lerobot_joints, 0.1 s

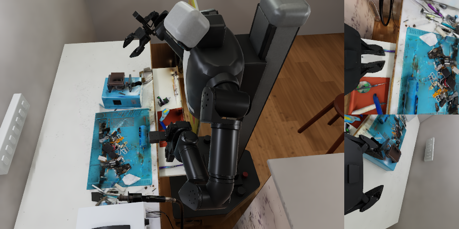R joints 4 -7 -47 -130 31 47 93, 374 -442 205, 76 32 -57, 39 -92 0, 92. L joints -21 55 -82 -135 99 -1 83, 189 129 -10, 25 3 -97, 10 -100 -1, 16. Camera 221 716 1107, -6 -61 -79, -100 9 0
{"right_j1.pos": 4.1, "right_j2.pos": -7.2, "right_j3.pos": -47.1, "right_j4.pos": -130.4, "right_j5.pos": 30.6, "right_j6.pos": 47.3, "right_j7.pos": 93.0, "right_grip.pos": 100, "left_j1.pos": -21.2, "left_j2.pos": 54.5, "left_j3.pos": -81.9, "left_j4.pos": -134.8, "left_j5.pos": 98.6, "left_j6.pos": -0.7, "left_j7.pos": 82.8, "left_grip.pos": 18}

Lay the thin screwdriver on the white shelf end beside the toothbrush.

{"right_j1.pos": 4.1, "right_j2.pos": -7.2, "right_j3.pos": -47.1, "right_j4.pos": -130.4, "right_j5.pos": 30.6, "right_j6.pos": 47.3, "right_j7.pos": 93.0, "right_grip.pos": 100, "left_j1.pos": -25.8, "left_j2.pos": 49.8, "left_j3.pos": -77.6, "left_j4.pos": -130.8, "left_j5.pos": 112.8, "left_j6.pos": 1.6, "left_j7.pos": 85.4, "left_grip.pos": 17}
